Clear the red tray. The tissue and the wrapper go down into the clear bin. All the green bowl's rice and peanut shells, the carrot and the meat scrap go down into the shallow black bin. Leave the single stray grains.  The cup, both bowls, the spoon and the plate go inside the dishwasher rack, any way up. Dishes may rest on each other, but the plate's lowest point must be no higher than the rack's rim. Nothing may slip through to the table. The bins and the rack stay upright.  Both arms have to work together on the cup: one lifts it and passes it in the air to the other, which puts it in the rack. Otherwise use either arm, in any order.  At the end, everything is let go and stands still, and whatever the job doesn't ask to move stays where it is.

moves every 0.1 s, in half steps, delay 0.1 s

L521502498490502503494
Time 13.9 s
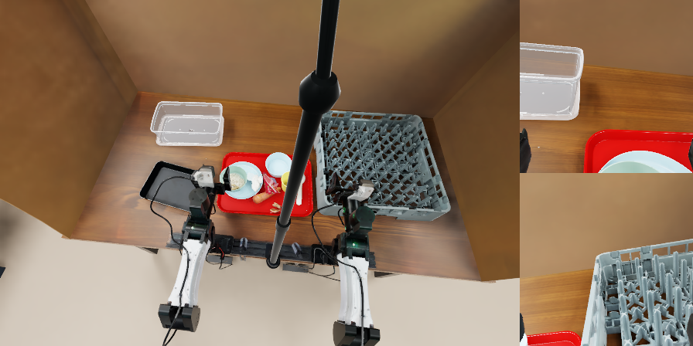C562 R586691352506499600598518494095 L463700362515511598598488486095

L543504497480506505494
L568504493467506510486
L575490494464502513489
L598490496453500517479
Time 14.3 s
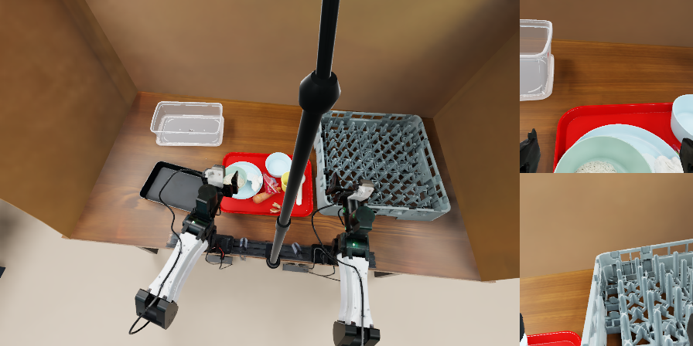C562 R586691352506499600598518494095 L475704360526528592596490475082

L611492499444496518484
L631490500438496519481
L644486503438498515488
L655482502439500508494
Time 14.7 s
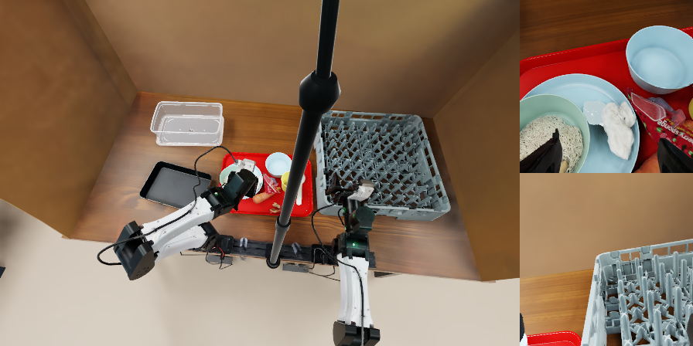C562 R586691352506499600598518494095 L497707357524567570595499468056

L661488496437504504500
L637488493450506498500
L611494490459506494500
L564494491476504492500
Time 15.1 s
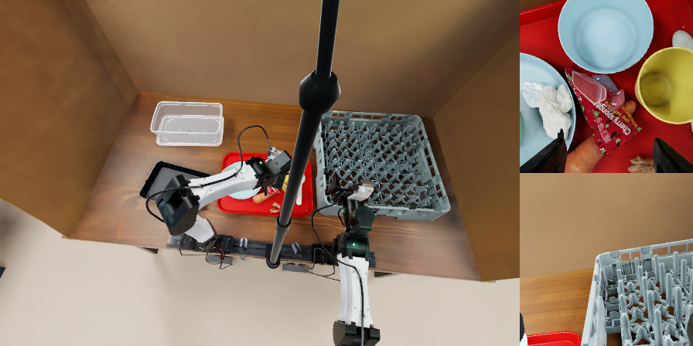C562 R586691352506499600598518494095 L519707357517588544594499466053

L538492495488502493500
L518492496495500494500
L514492497
L513494498
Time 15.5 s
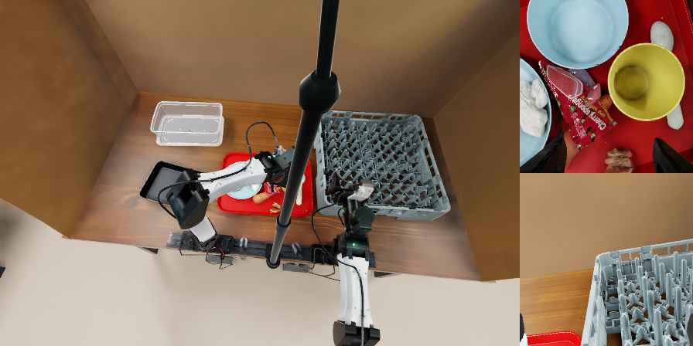C562 R586691352506499600598518494095 L524707357519591537593495465053

L511494499
L507496501
L505496502
hold
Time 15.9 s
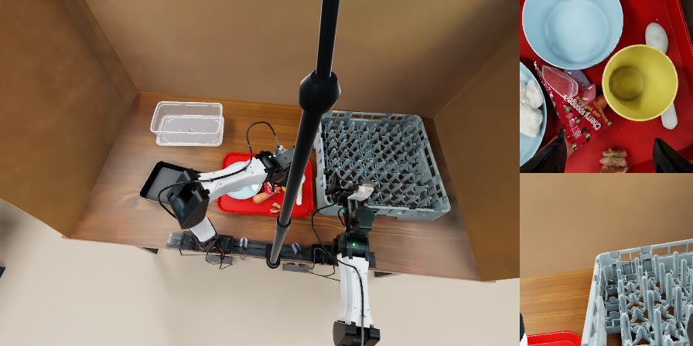C562 R586691352506499600598518494095 L525706356520591536593493465053

hold
hold
hold
L499520507
L499538516
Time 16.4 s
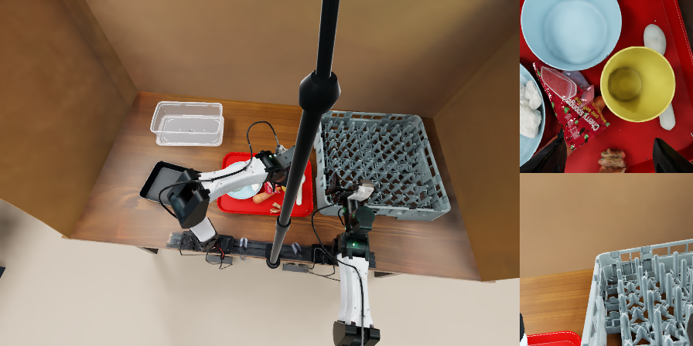C562 R586691352506499600598518494095 L526706357521591536593493465053

L498570528
L487604529496502506500
L485614532495502512500
L489608528495502512500
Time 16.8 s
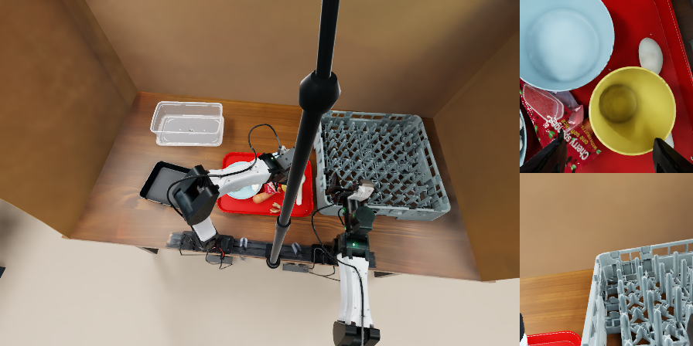C562 R586691352506499600598518494095 L529715361524589538593490466053

L495588522495504509500
L494576519497504508500
L487552511496502506500
L481536503496502506500
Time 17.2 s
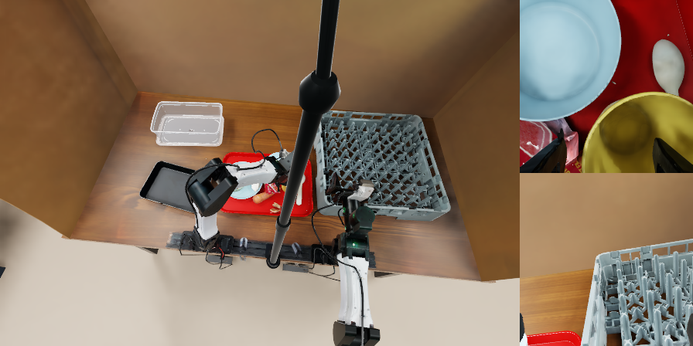C562 R586691352506499600598518494095 L532727366523590537593491465053

L478522500498502505500
L479518499
L478520500
L478518500
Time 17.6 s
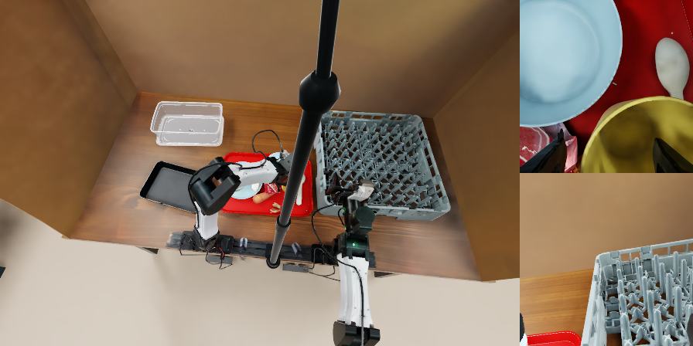C562 R586691352506499600598518494095 L532728366522590536593491465053

L484514499498500505460
L491506500499500503460
L496502500500500500469
L496502500500500500487
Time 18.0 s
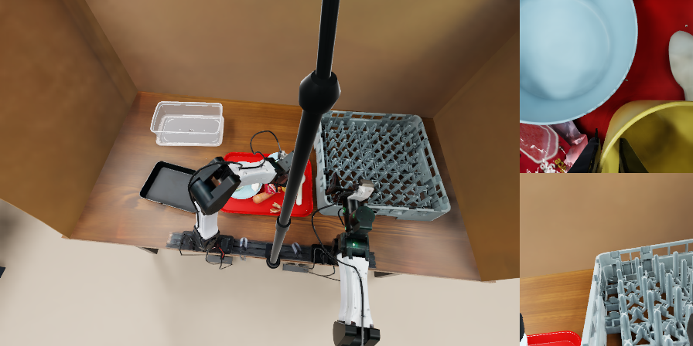C562 R586691352506499600598518494095 L530730366521591536593493465010

L497502499500500500493
L496502500501500502494
L496502500501498502494
L496502500
L499484503504498498494
L503466505506498495494
R493498508495494509500 L506424508509498491494
R486496518492488515500 L508386512511498490494
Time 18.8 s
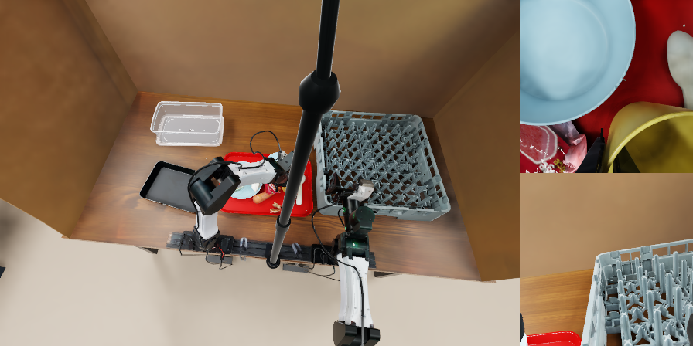C562 R586691352506500600598518494095 L529730366521591535593492464007

R467488536483476533500 L517352521512498483494
R451470549478464551500 L527332531514498475494
R435452563476454565500 L522356540510498457494
R427446569475448575500 L519386544504500445494
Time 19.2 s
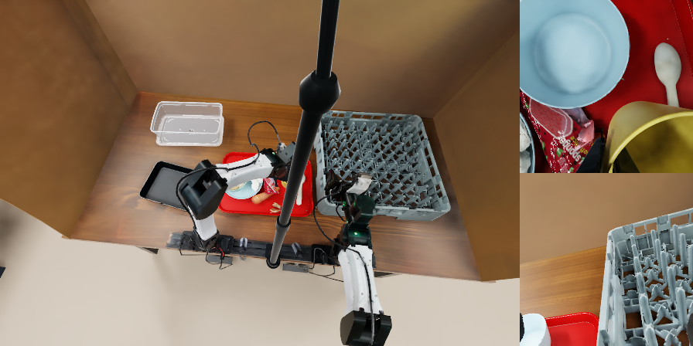C562 R582695358495515599594533500095 L528714367523590536593490465007

R419448571473444580500 L515412548497502426494
R416446568472442583500 L512434543490506411494
R413444567470440584500 L508448534484510405494
R415444567468440585500 L511452526480514401494
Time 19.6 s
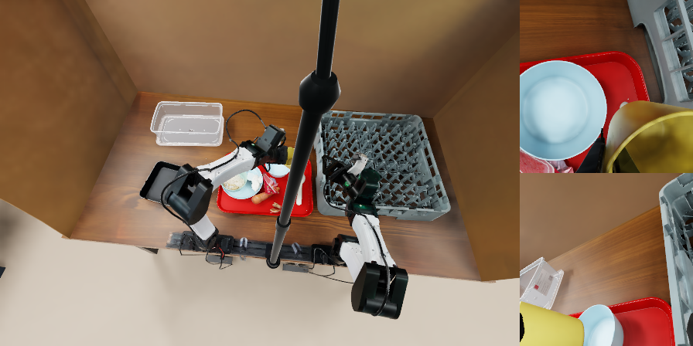C562 R572693371464526590573567510095 L527704381553574543585457469007

R416440564467440583500 L516446519476518398494
R418444560464440585500 L516444514474520397494
R423448556464442580500 L516458510470522403494
R422454550460442578500 L512480505461524412494
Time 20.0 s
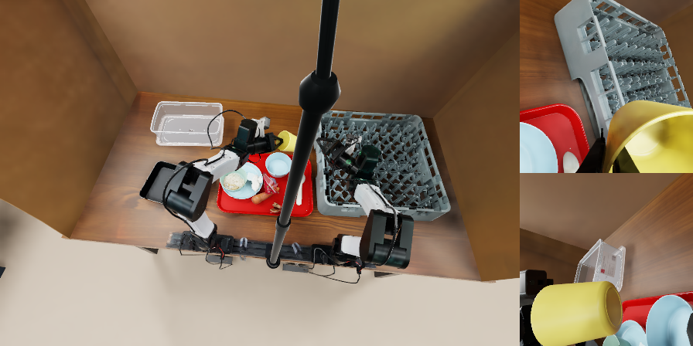C562 R563688385434518573537592511095 L527696392584533543550421465007

R434464533463450561500 L509488505457524421494
R447472519464458549500 L504490509457522427494
R467476505475472530500 L504496507458520443494
R478480500484480517500 L504504509458518456494
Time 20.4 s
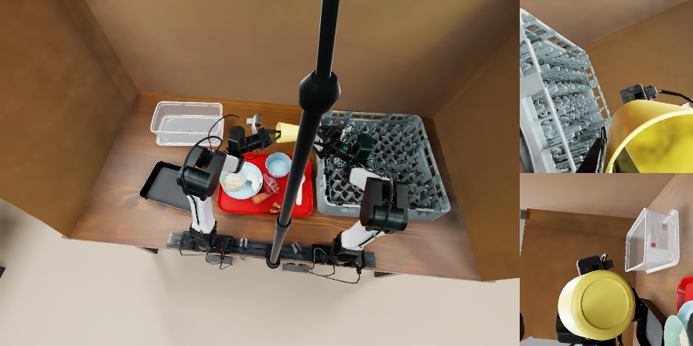C562 R554685392417504556507600502095 L527691397593494536508407465007

R484482499493488508500 L507502505464514473494
R487482502500490504500 L506494504475510486494
R488484504502492504500 L506484504488508490494
R489484505504494503500 L506480504497506495494
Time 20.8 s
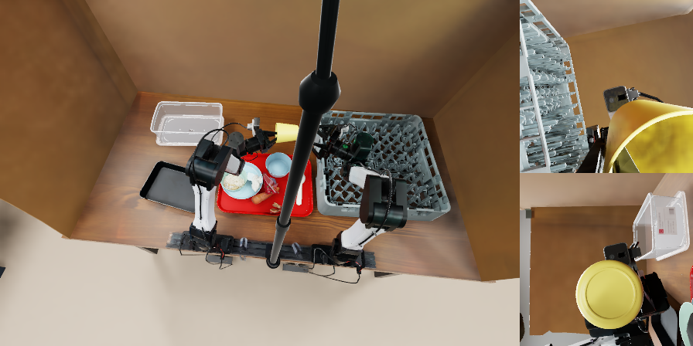C562 R553685391415503552501600496095 L527694397593487534494402480007

R493486504 L506482504500506496494
R496492502 L507484505
R498496501 L505486506
L504490504
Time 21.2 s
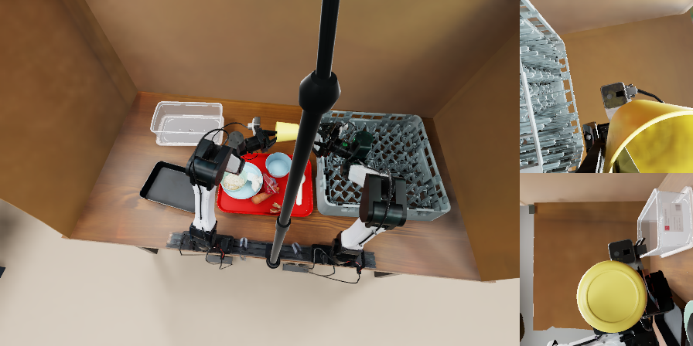C562 R552683392414502550500600497095 L527693397594486532491402481007

L501496502
hold
hold
hold
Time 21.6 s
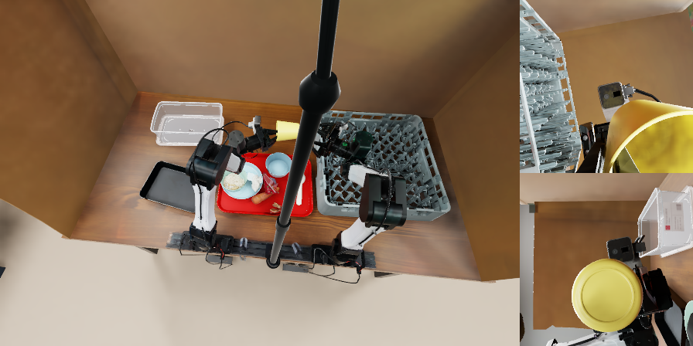C562 R552683392414502550500600497095 L528692397594485531491402481007

R484500503
R468498507
R446498518
R438498528
R447500533499508498500
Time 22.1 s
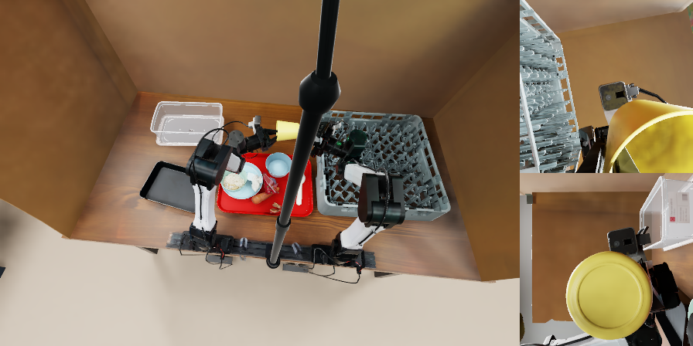C562 R546683391412501547501600498095 L528692397594485531491402481007

R460502536499510498500
R484504530499512498500
R498506523499510498500
R507506514497510499460
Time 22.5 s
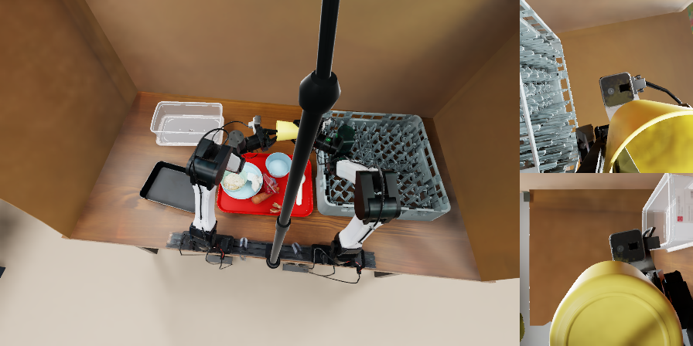C562 R536682395411501546501600498095 L528692397594485531491402481007

R508506512499508498460
R507506510499506498471
R506502508500506500483 L500504500
R506502508502506499483 L500506500
